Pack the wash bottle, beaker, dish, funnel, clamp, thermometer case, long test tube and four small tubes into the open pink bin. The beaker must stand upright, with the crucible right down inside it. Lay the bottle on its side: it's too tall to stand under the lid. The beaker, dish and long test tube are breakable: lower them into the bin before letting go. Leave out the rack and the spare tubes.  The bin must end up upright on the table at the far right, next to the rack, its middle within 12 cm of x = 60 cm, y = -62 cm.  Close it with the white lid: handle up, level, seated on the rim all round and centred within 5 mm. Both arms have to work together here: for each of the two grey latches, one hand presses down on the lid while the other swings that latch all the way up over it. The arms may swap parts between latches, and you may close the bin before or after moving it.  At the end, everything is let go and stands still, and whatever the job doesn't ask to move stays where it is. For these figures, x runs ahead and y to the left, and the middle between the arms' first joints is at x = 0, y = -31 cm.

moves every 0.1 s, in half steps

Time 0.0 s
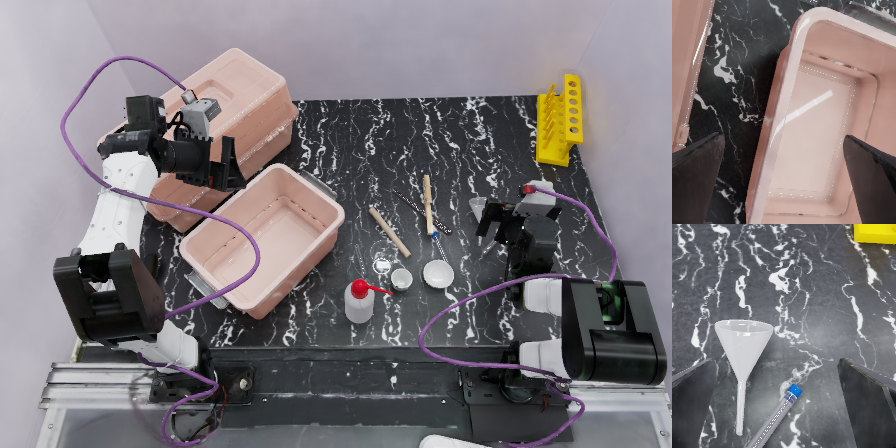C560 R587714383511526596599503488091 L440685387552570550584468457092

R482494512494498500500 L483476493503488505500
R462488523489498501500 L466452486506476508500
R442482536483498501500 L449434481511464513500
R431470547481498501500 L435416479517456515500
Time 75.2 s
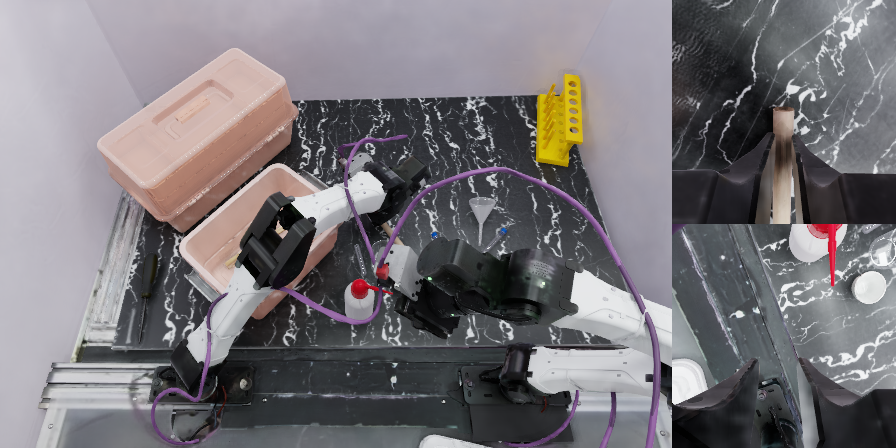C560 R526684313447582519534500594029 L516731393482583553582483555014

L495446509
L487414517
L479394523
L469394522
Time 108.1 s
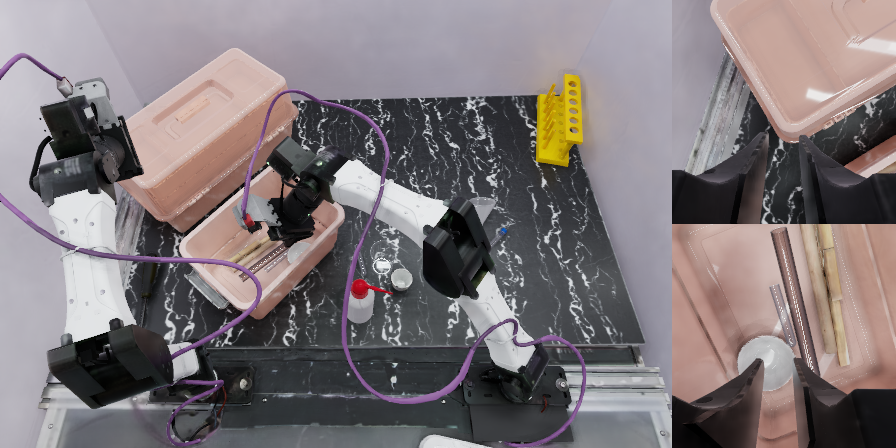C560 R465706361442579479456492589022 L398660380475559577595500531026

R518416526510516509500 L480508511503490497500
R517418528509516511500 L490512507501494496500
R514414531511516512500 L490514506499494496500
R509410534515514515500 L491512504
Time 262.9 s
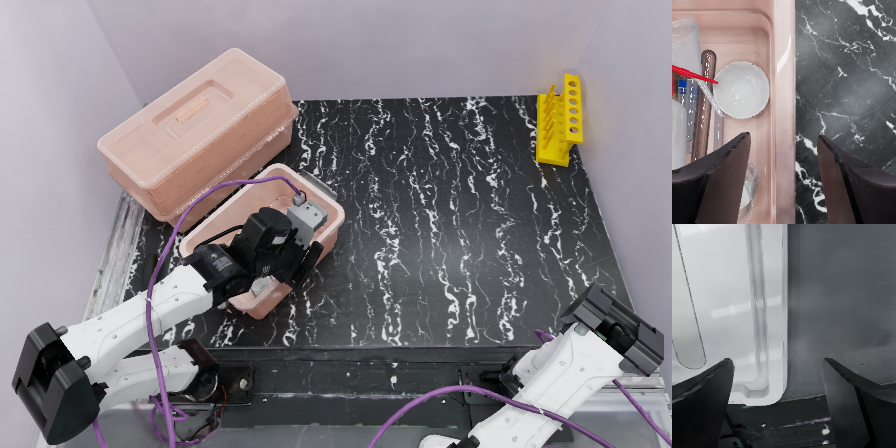C560 R527711240493593465403501523067 L478704349548570554575499434052

L513478514509500490494
L511480512507500491488
L509480511507500491488
L508482509506500493488
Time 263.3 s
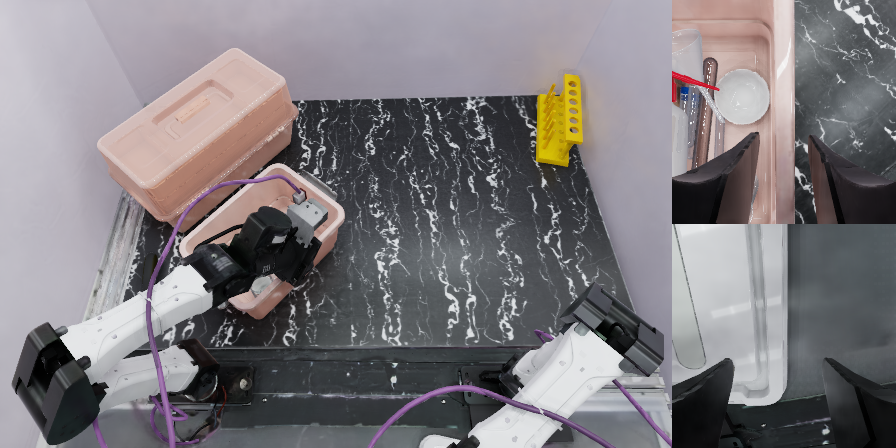C560 R527711240493593465403501523067 L479702350549568555575499434037

L507486506505500495488
L505490504503500497488
L501494502502500499488
L499498502500500500488
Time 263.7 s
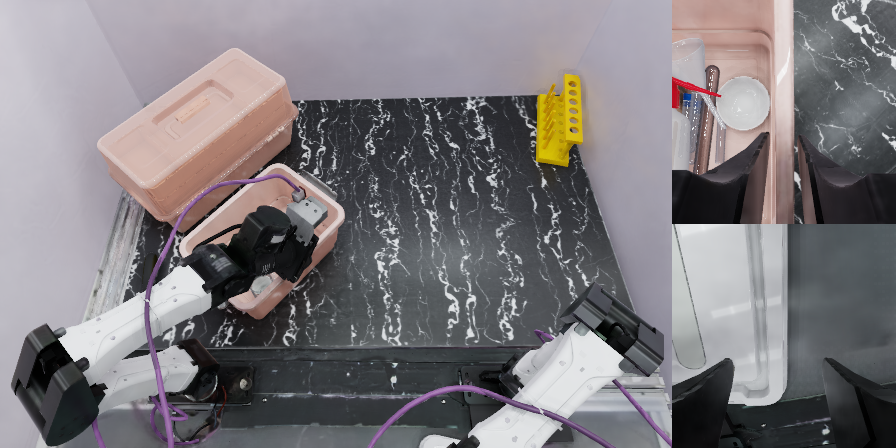C560 R527711240493593465403501523067 L479701350550566556575499434022

L500498500500500500488
L500498500500500500489
L500498500500500500492
L500498500500500500492
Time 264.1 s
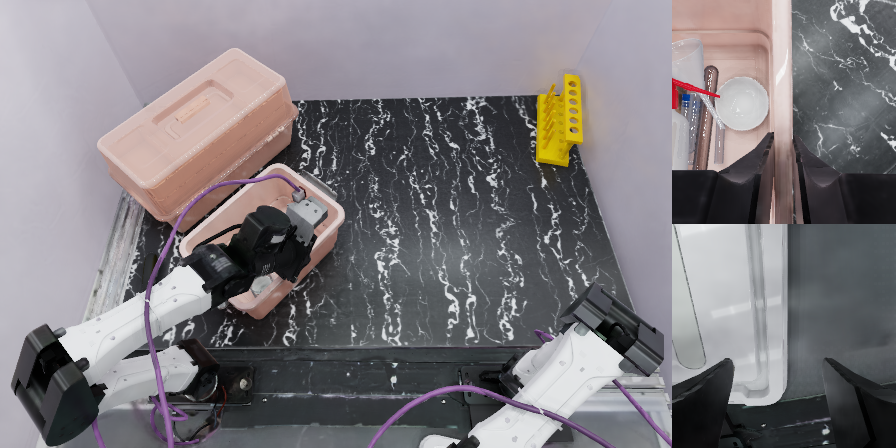C560 R527711240493593465403501523067 L480701350551566556575499434014

L500498500500500500495
L500498500500500500495
L515498506500500500504
L528498510
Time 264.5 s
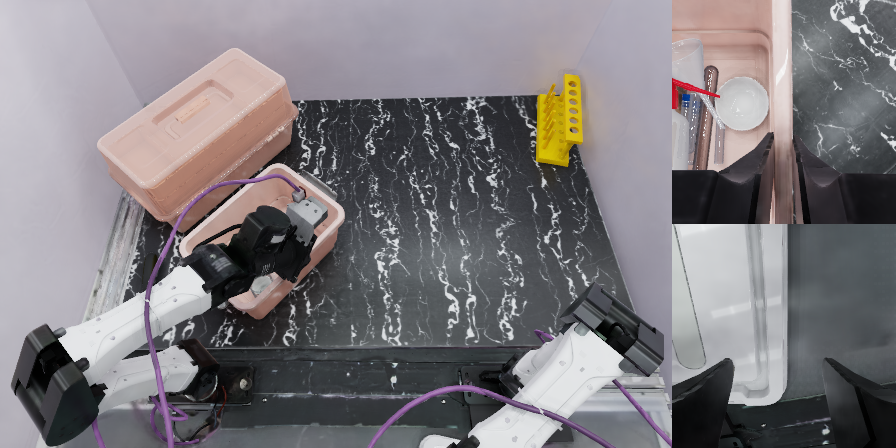C560 R527711240493593465403501523067 L480701350550566556575499434014

L543498516
L554498524501502498500
L571498527
L585496528500504494500
